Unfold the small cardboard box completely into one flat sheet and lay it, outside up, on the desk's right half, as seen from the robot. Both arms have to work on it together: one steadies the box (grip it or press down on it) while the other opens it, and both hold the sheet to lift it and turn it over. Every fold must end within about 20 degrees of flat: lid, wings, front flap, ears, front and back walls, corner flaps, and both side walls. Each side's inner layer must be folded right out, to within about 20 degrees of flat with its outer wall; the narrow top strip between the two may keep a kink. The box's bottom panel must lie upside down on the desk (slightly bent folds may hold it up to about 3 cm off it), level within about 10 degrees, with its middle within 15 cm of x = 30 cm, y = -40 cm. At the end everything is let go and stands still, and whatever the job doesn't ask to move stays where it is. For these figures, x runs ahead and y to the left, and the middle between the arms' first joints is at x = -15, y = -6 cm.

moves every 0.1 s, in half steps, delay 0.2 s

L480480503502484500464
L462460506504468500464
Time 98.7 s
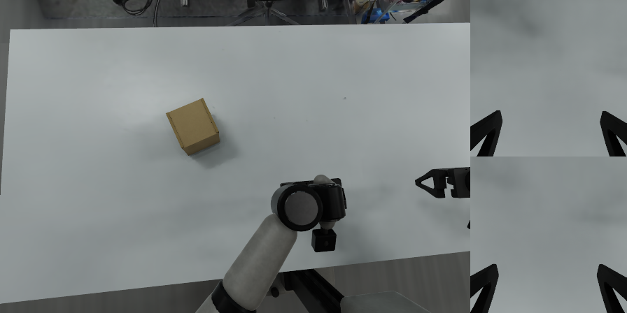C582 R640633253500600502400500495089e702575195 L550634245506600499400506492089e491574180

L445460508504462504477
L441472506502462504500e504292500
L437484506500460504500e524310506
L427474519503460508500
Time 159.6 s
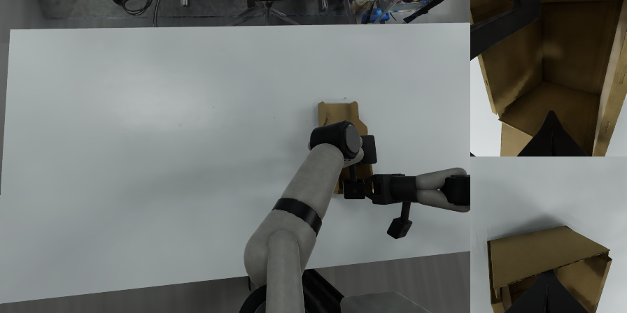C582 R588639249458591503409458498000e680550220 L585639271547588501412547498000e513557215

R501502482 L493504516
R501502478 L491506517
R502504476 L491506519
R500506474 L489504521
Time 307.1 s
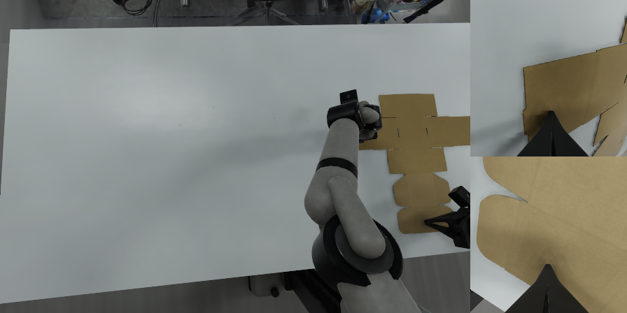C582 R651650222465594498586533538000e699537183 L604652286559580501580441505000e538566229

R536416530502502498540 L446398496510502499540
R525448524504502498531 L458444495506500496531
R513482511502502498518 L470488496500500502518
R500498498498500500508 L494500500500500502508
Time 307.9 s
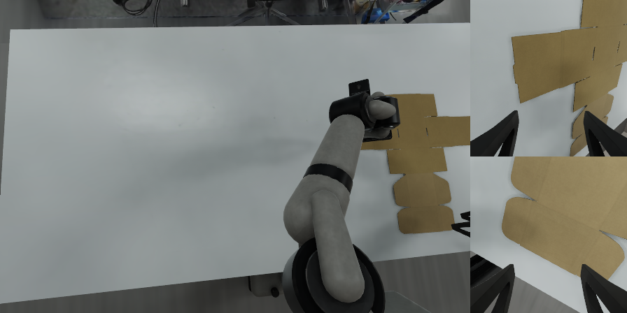C582 R656635226466594499587532538059e698529175 L596634286560580505580440502059e527559225

R515478511 L483474491502502498500
R515478511 L483474491
R509486513 L482486499
R504498502 L492498503
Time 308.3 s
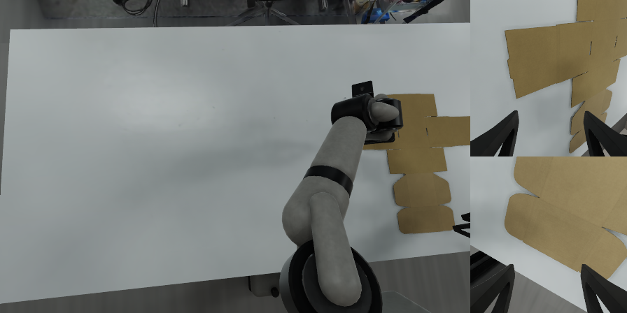C582 R657633227466594498586533539059e698529175 L596631283561579504579439500059e526559224

R504500502 L496500502
R504500500 L498498502
R504500502 L498500502
R504500502 L498500502
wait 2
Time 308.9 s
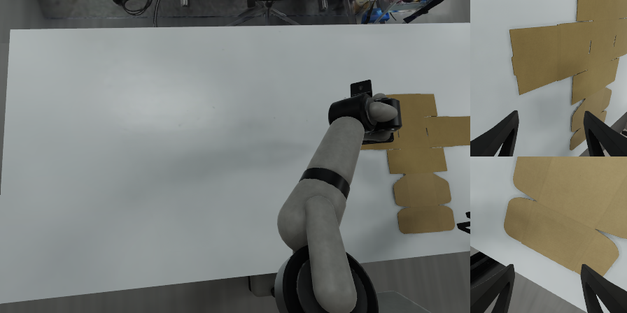C582 R657633227466594498586532539059e697528175 L595631284561579504579439500059e524558223

hold
hold
hold
hold
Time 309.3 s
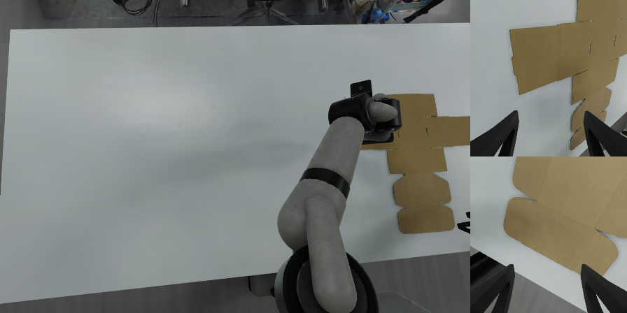C582 R657633227466594498586532539059e697528175 L595631284561579504579439500059e524558223

hold
hold
hold
hold
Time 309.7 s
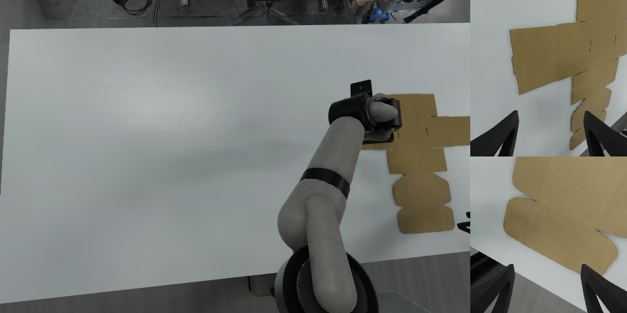C582 R657633227466594498586532539059e697528175 L595631284561579504579439500059e524558223

hold
hold
hold
hold
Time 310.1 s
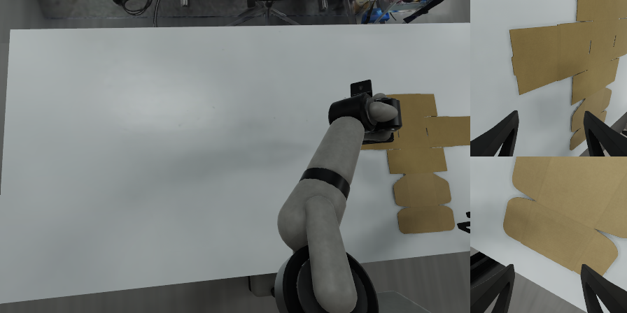C582 R657633227466594498586532539059e697528175 L595631284561579504579439500059e524558223

done
